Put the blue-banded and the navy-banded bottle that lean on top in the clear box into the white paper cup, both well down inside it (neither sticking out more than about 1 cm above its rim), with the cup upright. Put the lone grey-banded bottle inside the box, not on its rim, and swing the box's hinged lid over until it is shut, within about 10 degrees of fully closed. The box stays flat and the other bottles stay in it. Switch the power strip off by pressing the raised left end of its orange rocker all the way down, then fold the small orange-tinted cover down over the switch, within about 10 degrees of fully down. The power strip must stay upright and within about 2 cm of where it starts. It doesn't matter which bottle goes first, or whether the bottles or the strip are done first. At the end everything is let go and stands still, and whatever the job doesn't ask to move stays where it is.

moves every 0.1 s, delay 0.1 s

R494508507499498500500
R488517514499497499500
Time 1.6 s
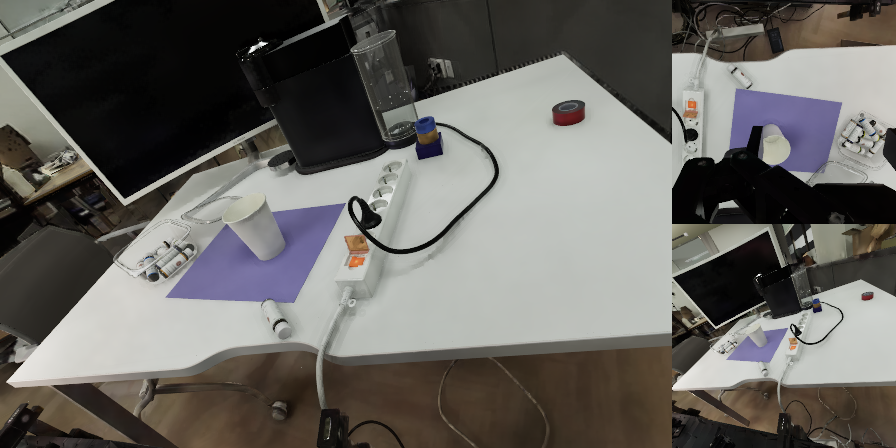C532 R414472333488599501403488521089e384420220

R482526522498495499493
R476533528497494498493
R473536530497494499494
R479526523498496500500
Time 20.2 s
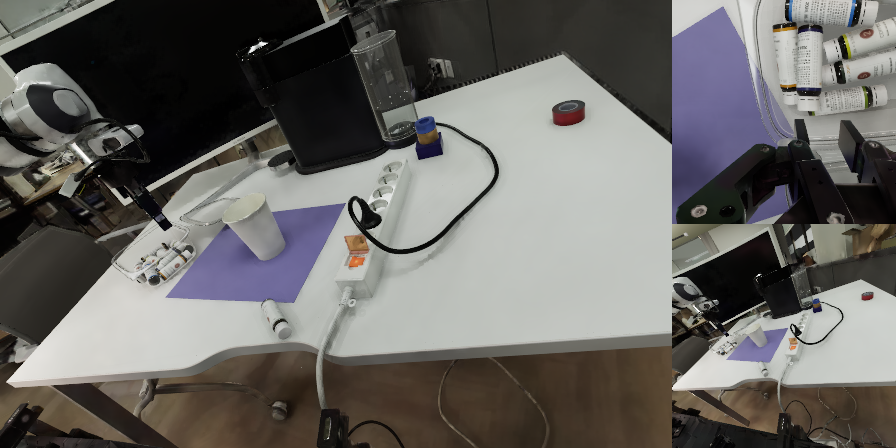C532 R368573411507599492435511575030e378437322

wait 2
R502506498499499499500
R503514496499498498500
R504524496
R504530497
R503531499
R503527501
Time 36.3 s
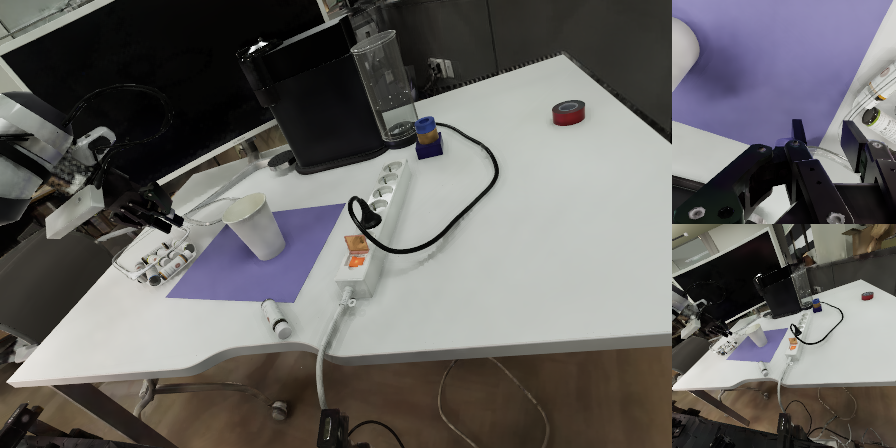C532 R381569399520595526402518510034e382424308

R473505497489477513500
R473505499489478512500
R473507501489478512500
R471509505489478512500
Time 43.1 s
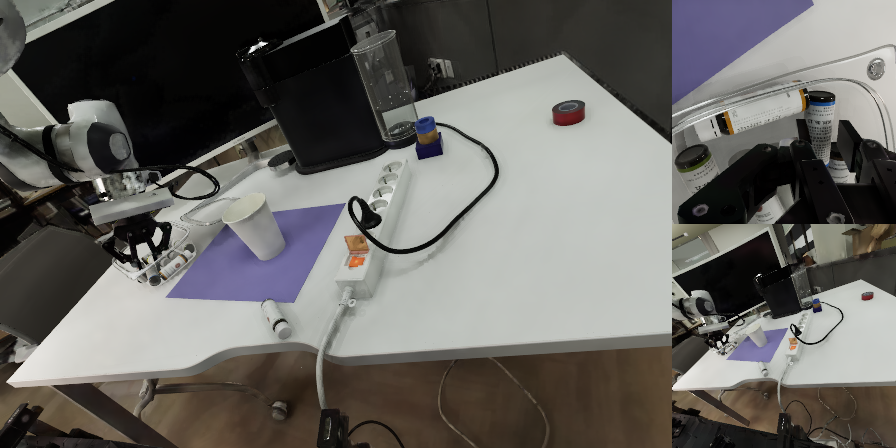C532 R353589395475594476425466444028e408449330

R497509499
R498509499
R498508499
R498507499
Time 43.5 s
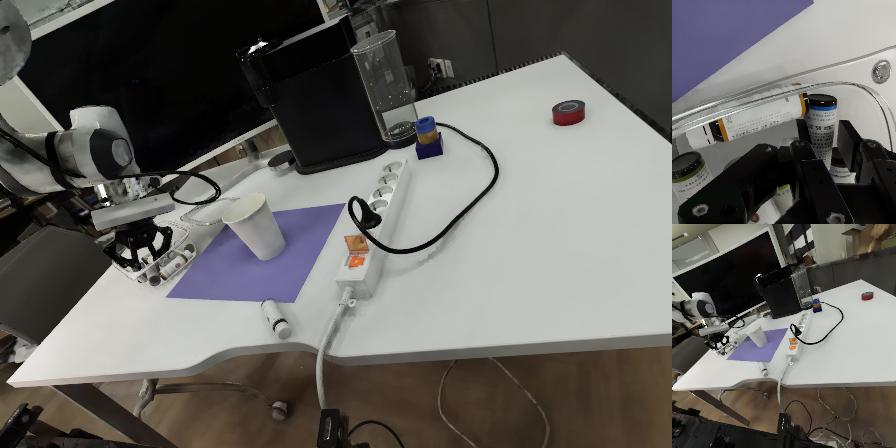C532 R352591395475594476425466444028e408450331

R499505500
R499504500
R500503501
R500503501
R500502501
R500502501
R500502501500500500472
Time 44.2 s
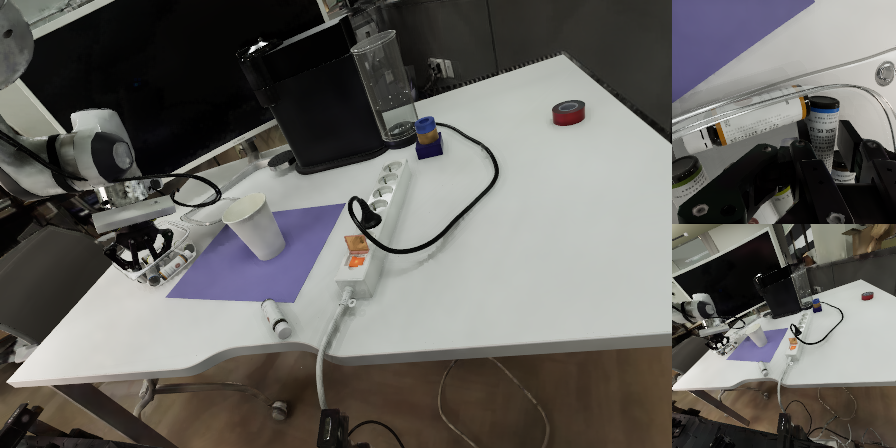C532 R352592395475594477425466444028e408451331

R500502501500500500472
R500502500500500500474
R499501499499500501478
R499501499499500501478
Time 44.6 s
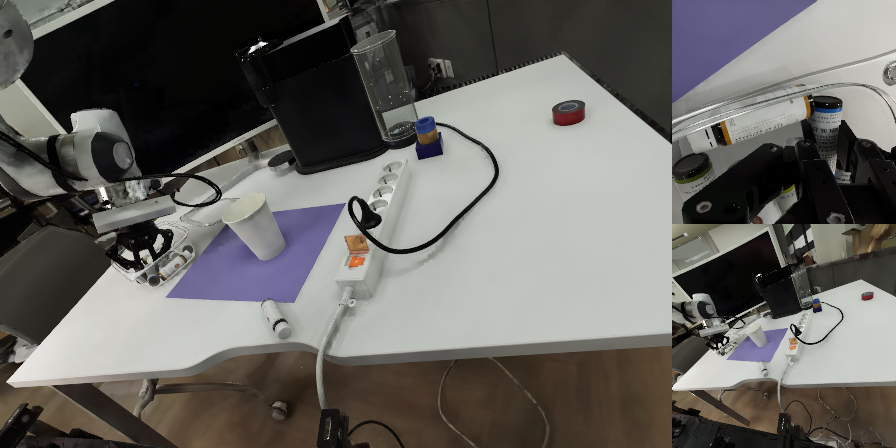C532 R352592395475594477425466444022e408451331

R499501499499500501478
hold
R499491499
R499480499
R499467499
R500453499
R506438496499503500490
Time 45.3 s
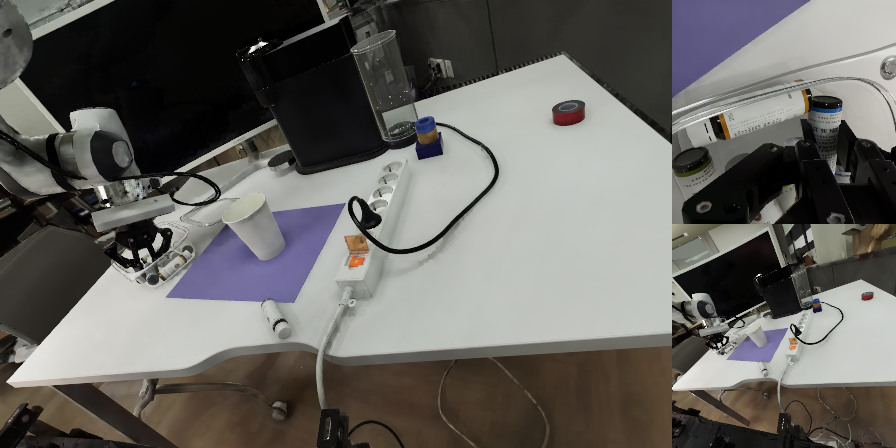C532 R351590396475594477425466443022e408450331

R514426492499505498490
R522434487500513495490
R528446480500519493490
R533461473500523491490
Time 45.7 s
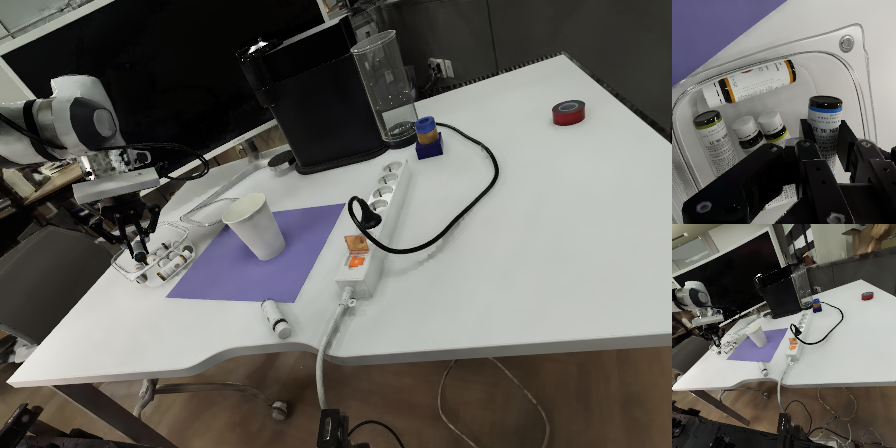C532 R353576399475595479421467448022e409442326

R535470470500525491490
R538478472501527490490
R540481473501527490490e482460461
R540485474502528490490
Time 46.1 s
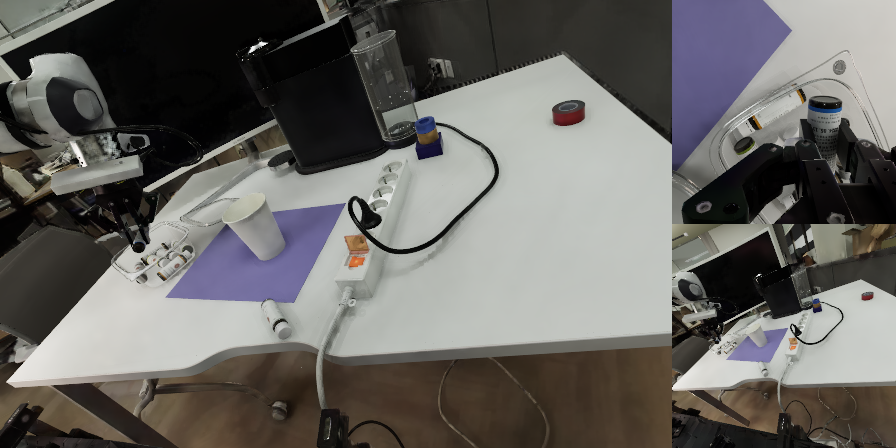C532 R362570396479597485408475469022e408433318

R540488475502527489490
R538493476502528489490
R536496477502527489490
R536501478502527489490
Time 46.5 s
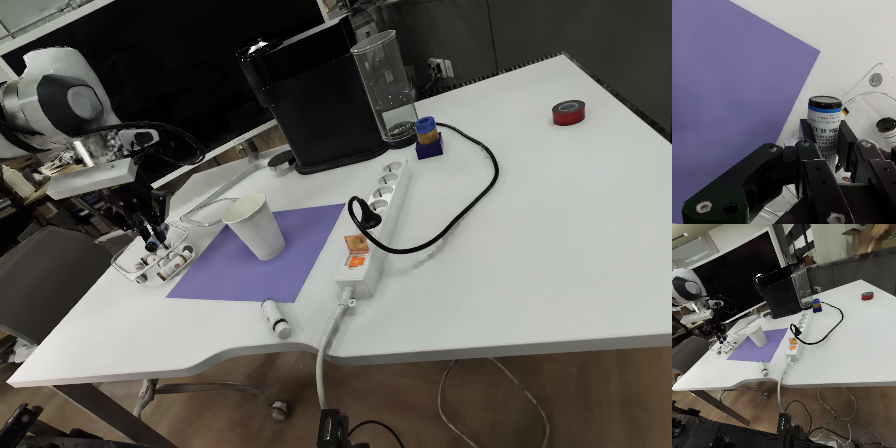C532 R373571392485598491401484495022e405428313

R537505478502527489490
R536509479503526488490
R534511480503525488490
R527513483502520491490
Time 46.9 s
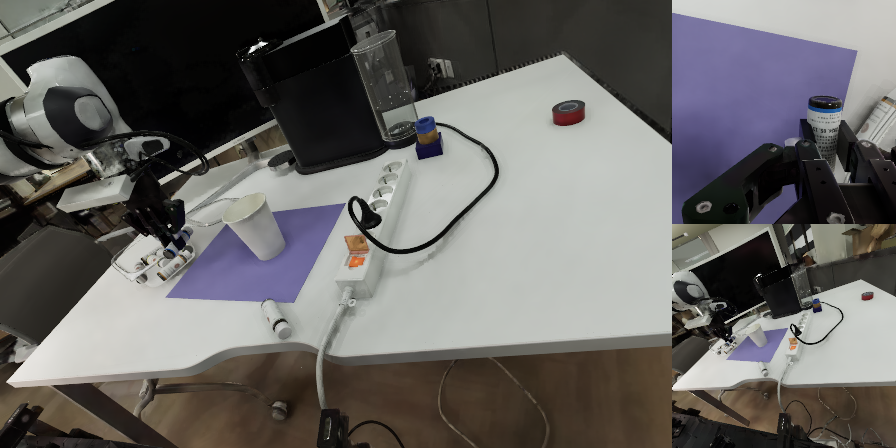C532 R383577389492600495403494522022e402427313

R521515485502514493490
R513518489502508496490
R509520492501504498490
R505519494
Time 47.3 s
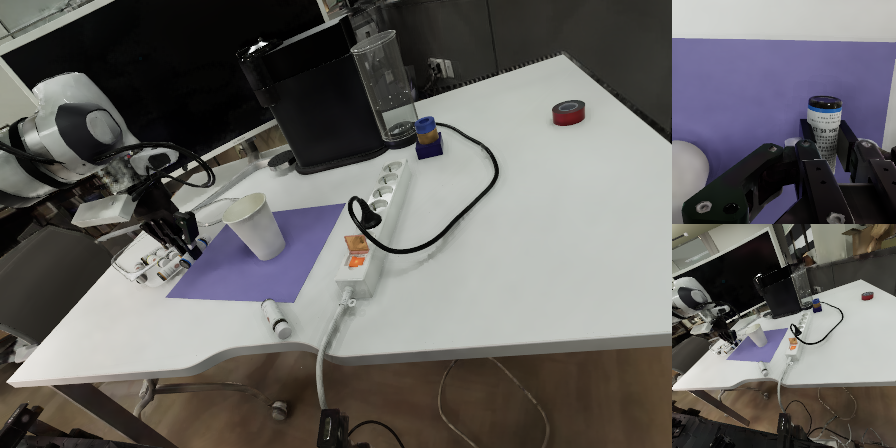C532 R389583386498600497407499536022e401429315

R504513495
R503508498
R503505501
R503503502
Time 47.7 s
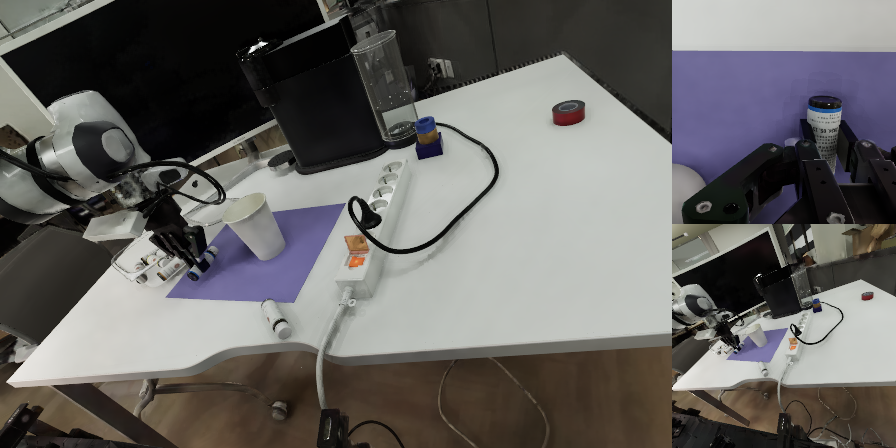C532 R390589384498600496407499537022e401432319

R503502502
R503502502
R503503502
R503503502
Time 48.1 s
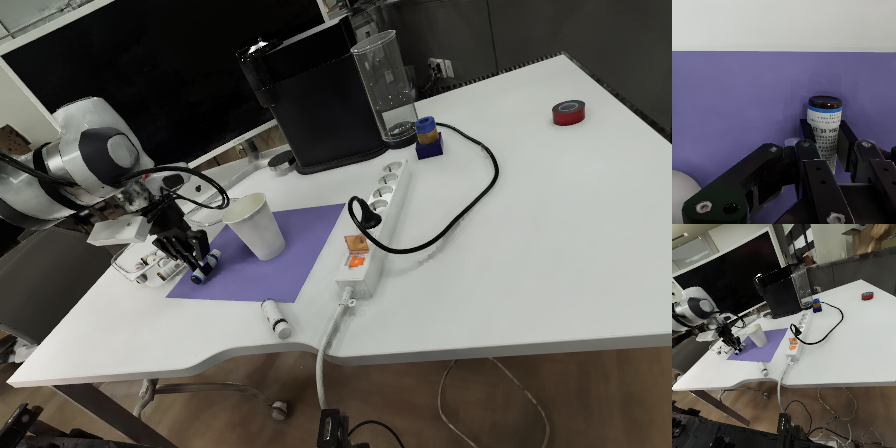C532 R390592384498600496407499537022e401434320

R503501502
R502500501
R502500500
R502500500
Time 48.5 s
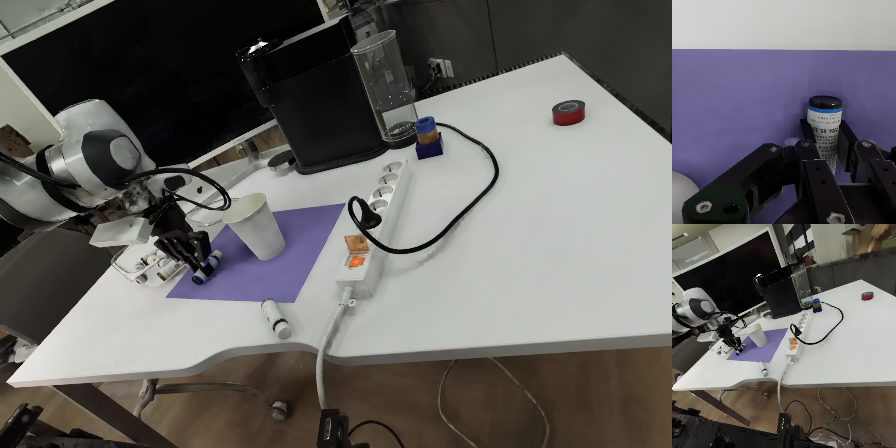C532 R390592385498600496407500537022e401434321

R502499500501501499518
R502498500501501499518
R502499500501500499518
R502498499501500499510
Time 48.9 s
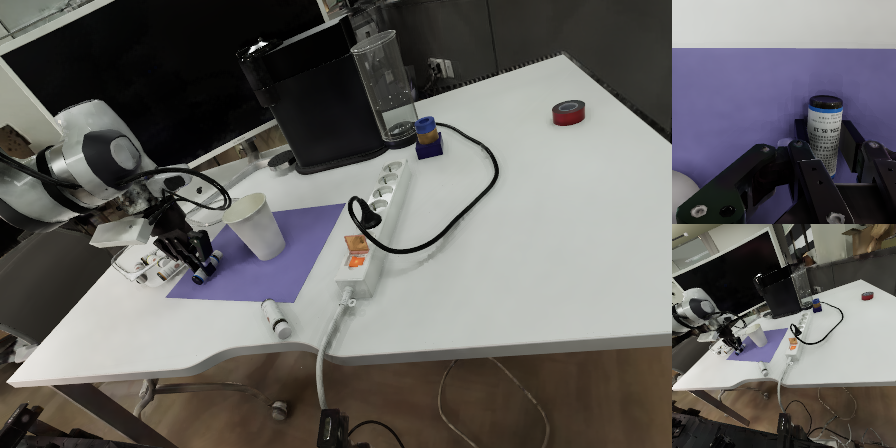C532 R390593385499600497407500537035e401434321

R502497499
R502496499
R501495499
R501495499
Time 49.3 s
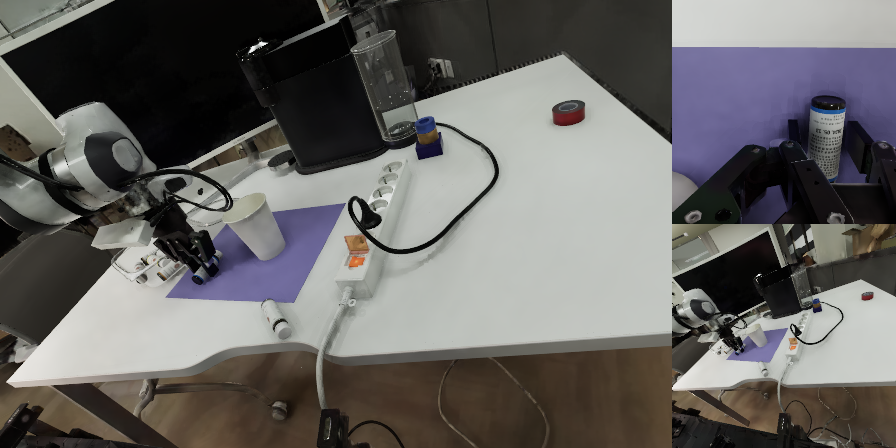C532 R390593385499600498407500537040e400435321

R501495499
R501495499
R501495499
R501495498
R501496498
R500498496
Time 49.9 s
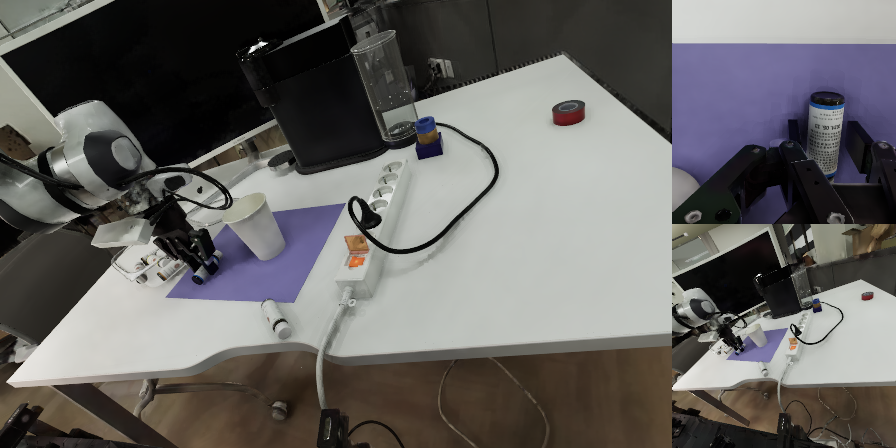C532 R390592386499600498407500537040e400434321

R500499495
R500500495
R500500497
hold
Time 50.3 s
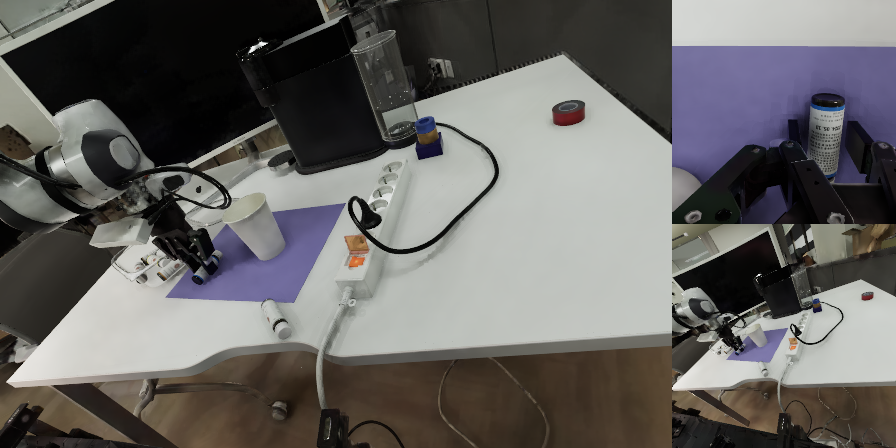C532 R390592385499600498407500537040e400434320

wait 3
R500488500
R500477500
R501470504497500502500
R501466507495500503500
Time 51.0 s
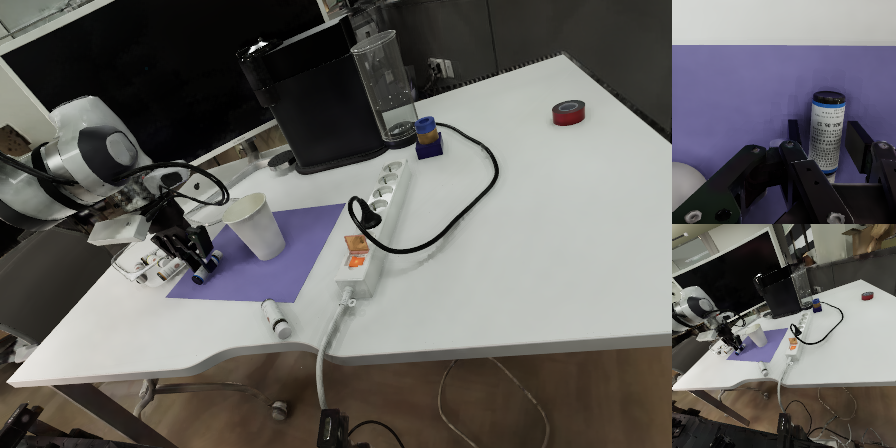C532 R391589385500600498407501537040e400432319

R503472514489500507500
R505480522484500510500
R506490531481500513500
R504498539479501515500
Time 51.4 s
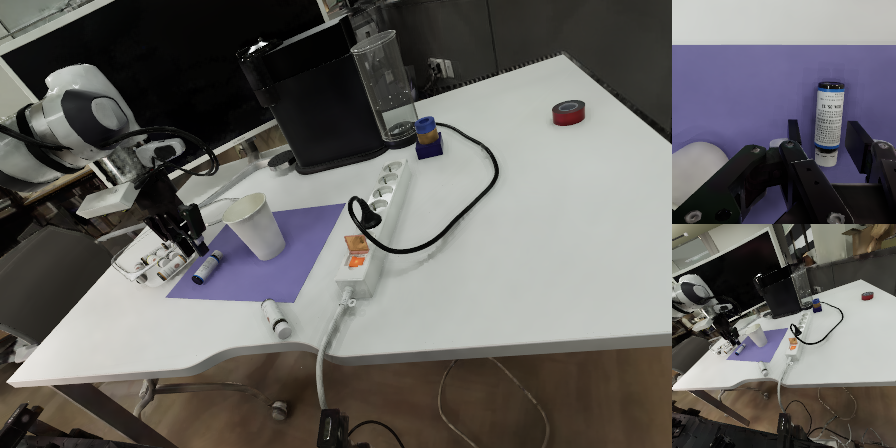C532 R394579385500599486407505537040e402429315

R501506542479501516500
R497513543481501517500
R493517538485502516500
R492517534488502515500
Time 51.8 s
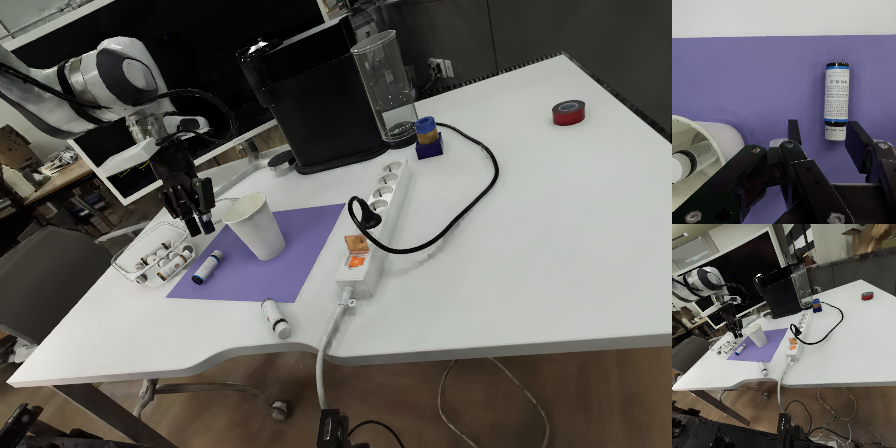C532 R398575392494593465407508536040e406437322

R491515530490502514500
R491511527491501514500
R490509525492501513500
R490509524493501513500
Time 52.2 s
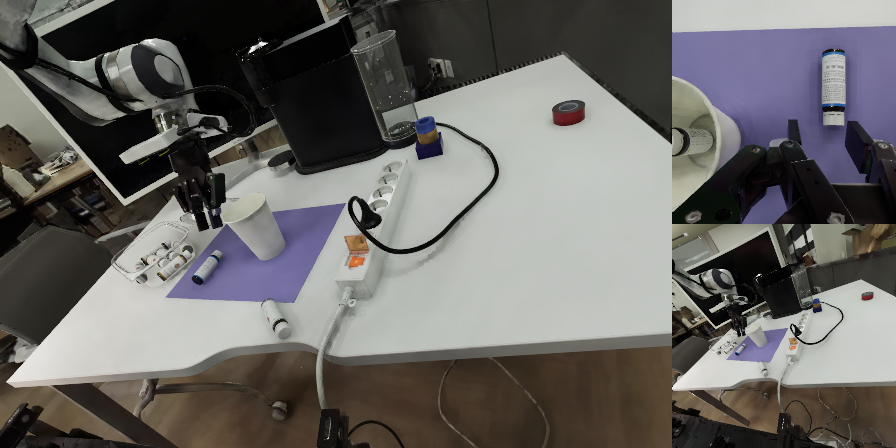C532 R400576397490588454407508536040e409448329

R489510523494502513500
R489511522494502512500
R489512520495502512500
R488512517497501511500
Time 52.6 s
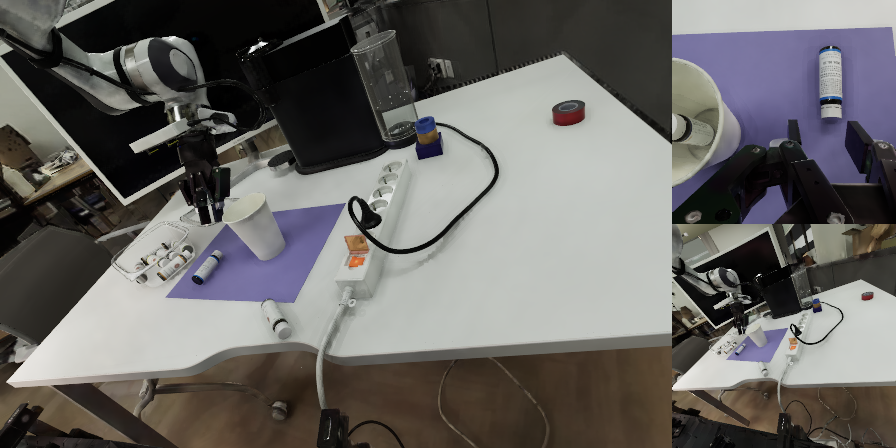C532 R400575400487584448407508536040e410455333

R487513515499501510500
R487512512501501509500
R487511510501501509500
R488510509501501509500
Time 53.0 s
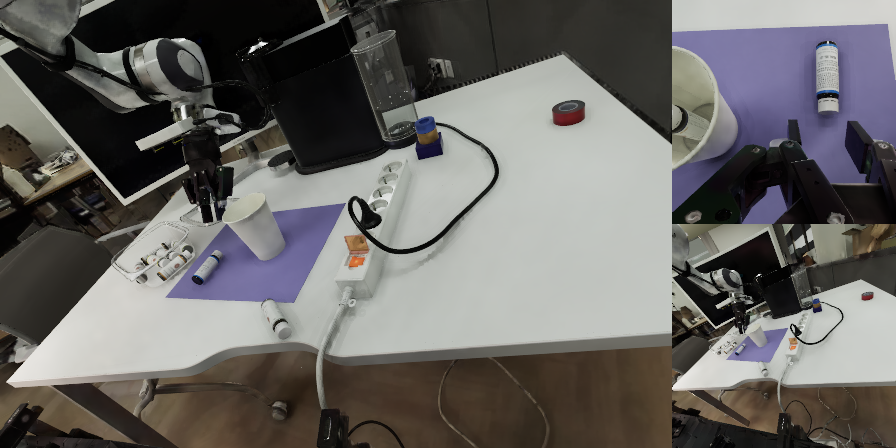C532 R400576402485583446407507537040e410459335

R491509508501501508500
R495508507501501505500
R498504505500501503500
R499500502
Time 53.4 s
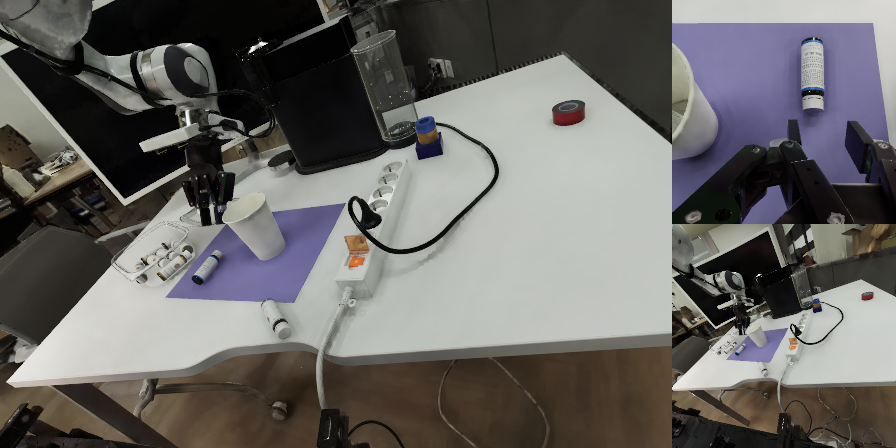C532 R397578404480582446407501537040e410462336

R500497501
R501497500
R501497499
R501498498
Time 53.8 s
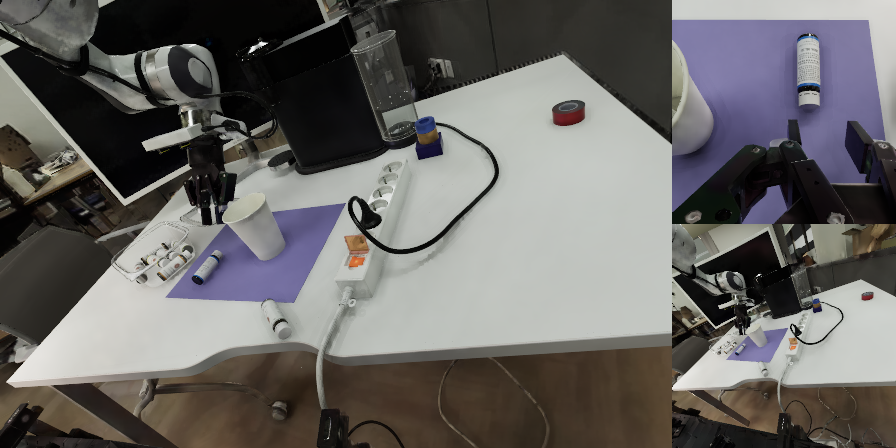C532 R397578405478581446407500538040e411464337

R500499497
R500499497
R500499497
R500499497
R500499497
R497509489506500497500
R494518481511500495500
R495516480511500495500
R496515475506500495500
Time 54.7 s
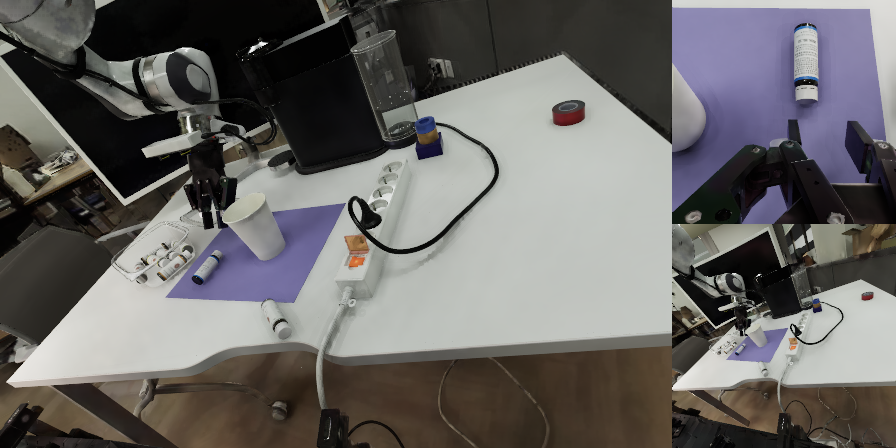C532 R396582404479585451407498538040e411461336

R499513477503500496500
R500515483502500497500
R502516488502500497500
R503515490502500497500
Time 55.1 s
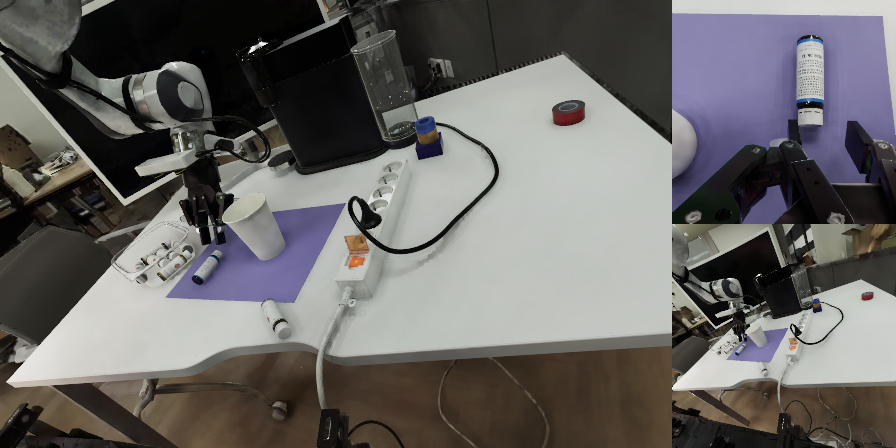C532 R394587398480586453407498537040e411456333

R503513493502500497500
R504511495502500497500
R504511496501500497500
R505509498501500497500
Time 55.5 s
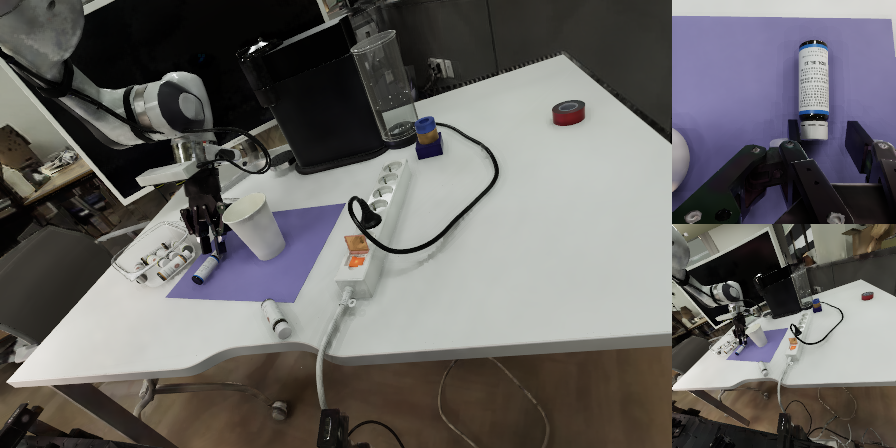C532 R393590395480586454407498537040e411456333

R505509498502500497500
R505510499502500497500
R506509499502500497500
R506508500501500497500
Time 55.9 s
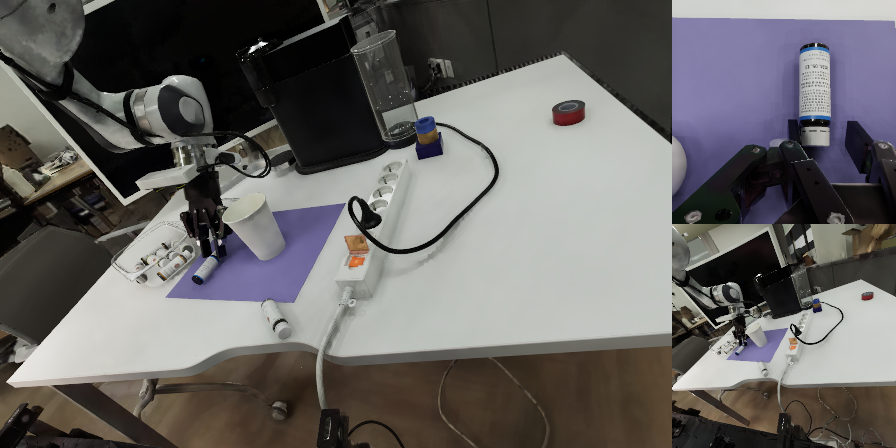C532 R392591394479586454407498537040e411456333

R507506501501500497500
R507505502502500497500
R507505503502500497500
R506505503502500497500
R506504501501500497500
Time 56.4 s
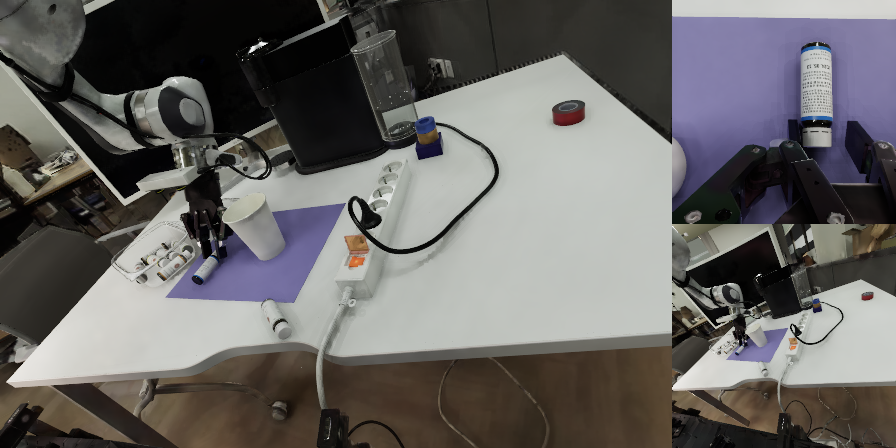C532 R393592394480587454407498538040e411456333

R505503500
R503502500
hold
R500500501500500499460
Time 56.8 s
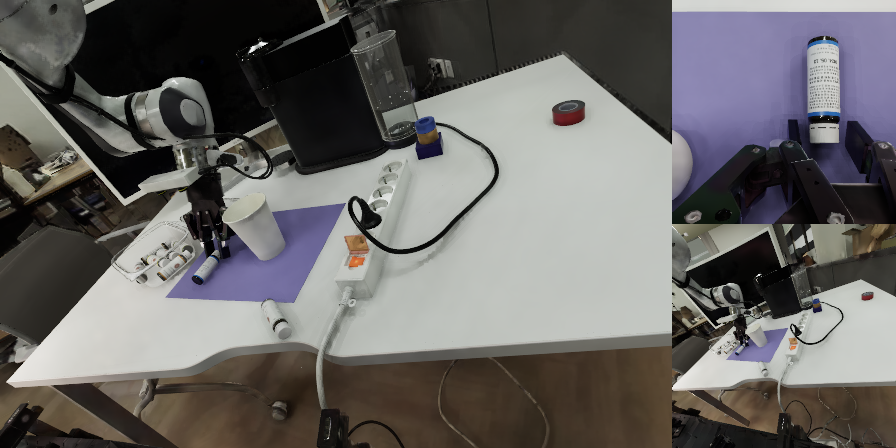C532 R394593394481587455407500538040e411456333

R500499501500500500460
R500499501500500500462
R499499501500500500478
R499499501500500500480
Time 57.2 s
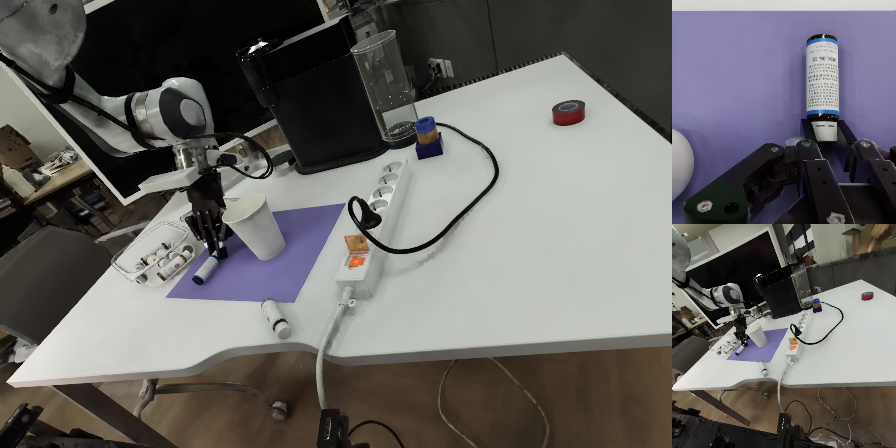C532 R394593395482587455407500538021e411456333

R499499501500500500480
R501489506500500500480
R504478511
R506459514
R508442514
R510440508501505495490
